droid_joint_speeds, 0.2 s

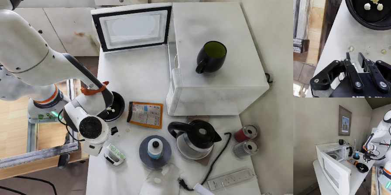R joints -32 2 -15 -162 17 154 16, 221 -226 65, -3 20 -98, 98 18 1, 27. Camera 357 -515 960, 11 45 -89, 97 -24 0

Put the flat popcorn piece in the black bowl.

[-0.01, 0.00, 0.00, 0.00, -0.01, 0.00, 0.00, 0.69]
